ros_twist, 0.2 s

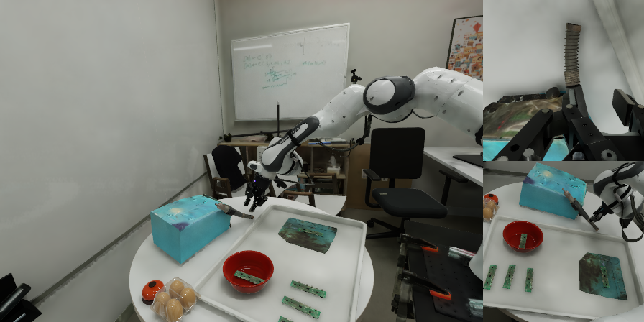R 787 -92 101, 38 25 -89, -84 49 -23, 44. Camera 302 740 590, 50 -82 -27, -86 -51 -5

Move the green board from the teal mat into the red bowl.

twist: {linear: {x: -0.143, y: -0.036, z: -0.026}, angular: {x: -0.01, y: 0.28, z: -0.62}}
gripper: {position: 0.044}
